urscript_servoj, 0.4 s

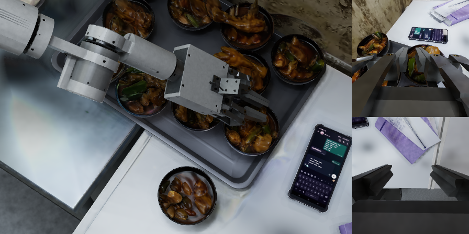R joints 131 -51 -82 -100 52 139 28, 406 -474 178, 3 1 -100, 0 -100 -1, 74. L joints 9 82 23 -57 -79 9 -15, 626 -90 87, 34 -66 -67, -92 -37 -11, 16. Camera 236 -162 1043, 29 19 -94, 55 -84 0
servoj([2.2877, -0.8959, -1.4244, -1.7443, 0.9027, 2.4265, 0.4801]) # right
rq_move(0) # right
servoj([0.1650, 1.4375, 0.4048, -1.0014, -1.3766, 0.1556, -0.2538]) # left
rq_move(201) # left

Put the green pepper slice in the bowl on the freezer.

servoj([0.1629, 1.4427, 0.4171, -0.9929, -1.4152, 0.1482, -0.2243]) # left
rq_move(193) # left
